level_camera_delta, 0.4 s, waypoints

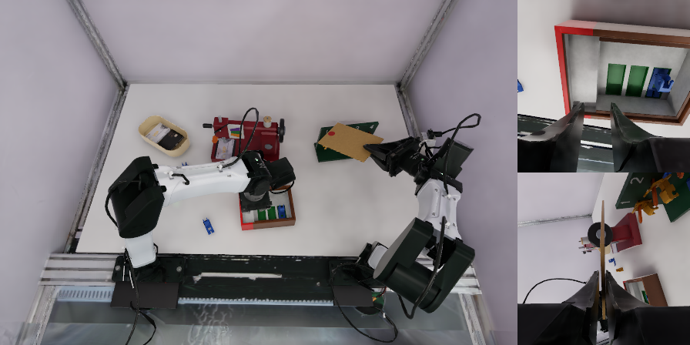R 301 664 436, -50 31 81, 23 95 -22, 3. L -25 791 318, -9 96 28, 99 5 16, 27. Camera 874, -1 88 48, 100 1 0

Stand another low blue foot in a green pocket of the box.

R500500500500500500497 L360514475503469495507
